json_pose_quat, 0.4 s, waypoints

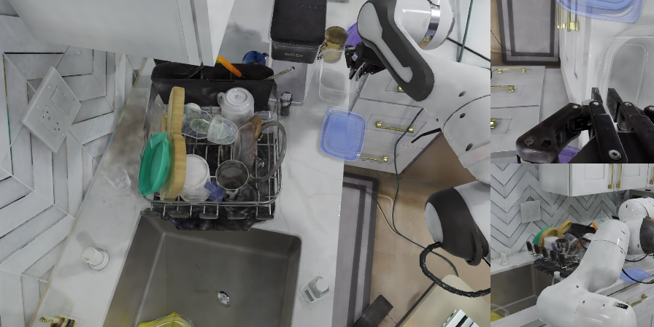R 696 -400 64, 12 10 -99, 77 62 16, 14. Camera 400 266 814, 34 -30 -89, -65 -76 1
{"arm": {"position": [0.696, -0.400, 0.064], "rotation": [0.034, 0.432, 0.898, 0.070], "gripper": 0.014}}

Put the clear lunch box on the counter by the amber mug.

{"arm": {"position": [0.695, -0.401, 0.063], "rotation": [0.033, 0.432, 0.899, 0.070], "gripper": 0.040}}
